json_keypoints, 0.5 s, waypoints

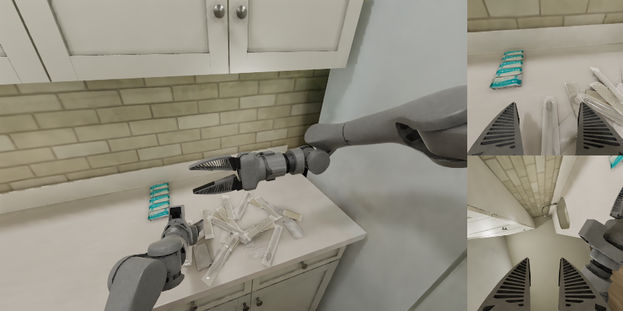R 443 122 353, -26 96 -2, -23 -8 -97, 57. L 542 211 58, 78 13 -61, 17 -99 0, 113. Base. Camera 52 22 651, 86 1 -50, 1 -100 -1
{"right": {"points": [474.0, 6.3, 355.4, 451.3, 125.3, 389.9, 433.8, 118.8, 315.5]}, "left": {"points": [448.4, 195.3, 131.6, 553.1, 145.2, 58.3, 531.0, 276.9, 58.2]}, "base": [0.0, 0.0, 0.000]}

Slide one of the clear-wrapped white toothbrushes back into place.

{"right": {"points": [474.3, 6.3, 355.8, 451.6, 125.5, 390.3, 433.6, 118.4, 314.6]}, "left": {"points": [448.8, 193.5, 116.8, 550.7, 153.5, 43.2, 534.0, 262.0, 42.9]}, "base": [-0.3, 0.2, 0.000]}
